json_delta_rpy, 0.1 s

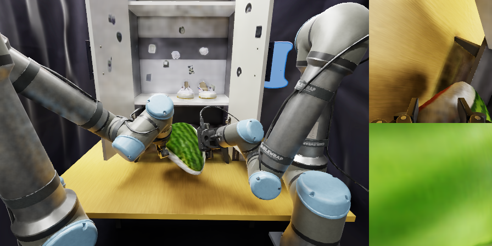R 372 -57 199, 73 54 -42, 44 10 89, 50. L 312 93 204, 71 13 -69, 61 37 70, 50. Camera -457 -2 532, 96 -1 -28, -1 -100 1

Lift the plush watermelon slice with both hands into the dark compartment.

{"right": {"position": {"x": -0.1, "y": 0.0, "z": 1.9}}, "left": {"position": {"x": 0.1, "y": 0.2, "z": 1.9}, "rotation": {"roll": 0.0, "pitch": 0.0, "yaw": -0.2}}}
